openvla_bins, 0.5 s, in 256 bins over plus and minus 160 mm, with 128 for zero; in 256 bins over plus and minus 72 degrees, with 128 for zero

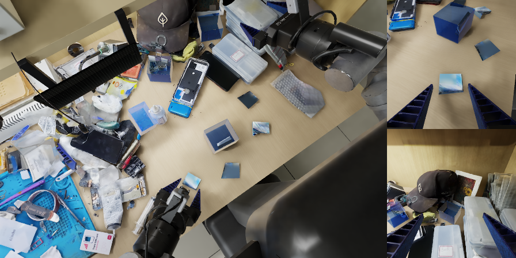R 173 -315 624, -64 -63 44, 75 -64 17, 103. L -14 171 682, 39 -54 74, 87 47 -13, 63. Camera 732, 0 -27 -96

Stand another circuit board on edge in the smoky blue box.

128 128 128 128 128 128 255 129 129 135 128 128 127 158
